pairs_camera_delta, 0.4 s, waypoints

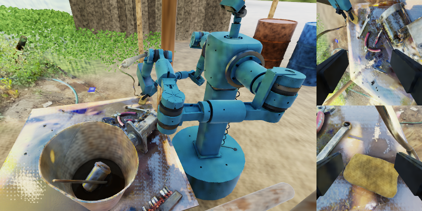R -136 -80 1482, -72 62 31, -16 -58 80, 71. L -97 -97 1008, -21 41 89, 31 89 -33, 60. Camera 835, 0 -83 -56

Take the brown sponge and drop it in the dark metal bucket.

R: position x=-12 y=-23 z=+13 rotation rx=+4.9 ry=-23.3 rz=+2.2 grip=+1 | L: position x=+0 y=+0 z=+0 grip=+1
